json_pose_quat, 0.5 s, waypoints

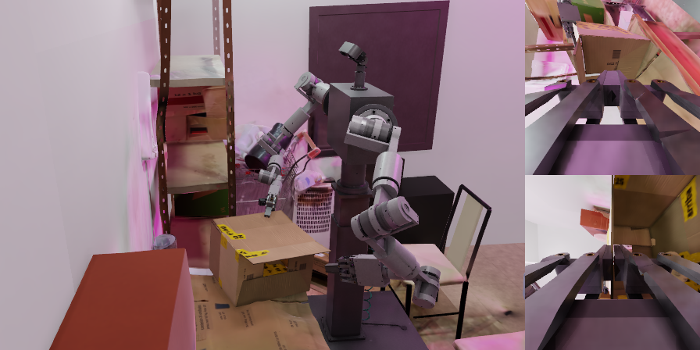R 321 138 286, 26 96 -5, 12 -8 -99, 2. L 145 457 235, 64 -69 -33, -17 29 -94, 0. Camera 514 1774 1060, -10 -93 -34, -99 11 0
{"right": {"position": [0.321, 0.138, 0.286], "rotation": [0.676, -0.723, 0.045, -0.137], "gripper": 0.002}, "left": {"position": [0.145, 0.457, 0.235], "rotation": [0.232, -0.271, 0.768, -0.531], "gripper": 0.000}}

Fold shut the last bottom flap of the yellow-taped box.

{"right": {"position": [0.319, 0.139, 0.283], "rotation": [0.676, -0.723, 0.042, -0.138], "gripper": 0.000}, "left": {"position": [0.156, 0.447, 0.309], "rotation": [0.231, -0.274, 0.770, -0.528]}}
